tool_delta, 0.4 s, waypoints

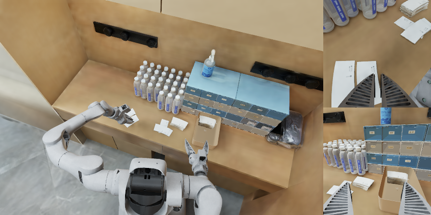R 245 1150 491, 5 36 93, 100 3 -6, 119. L -186 1308 718, 44 87 22, 46 0 -89, 13. Camera 1351, 2 84 54, 100 -3 0

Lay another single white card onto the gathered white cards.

L478482492507500487501
